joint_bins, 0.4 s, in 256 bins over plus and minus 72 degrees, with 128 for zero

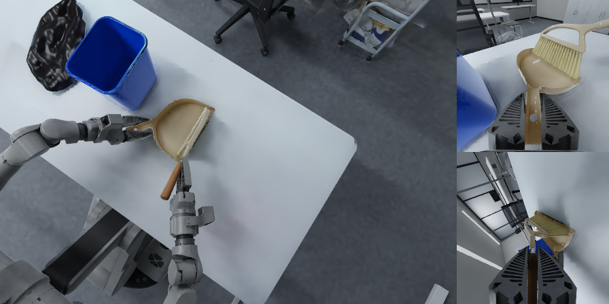R joints -100 -25 23 -133 154 -27 -30, 396 -148 164, 74 62 -27, -49 23 -84, 22. L joints 68 24 12 -144 0 72 -24, 438 78 27, 57 -40 -71, -60 -80 -3, 46. Camera 364 -351 1104, 15 10 -98, 56 -83 0

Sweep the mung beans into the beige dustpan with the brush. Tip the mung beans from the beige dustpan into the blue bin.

126 129 128 126 126 128 129 0 128 128 128 128 128 128 128 91
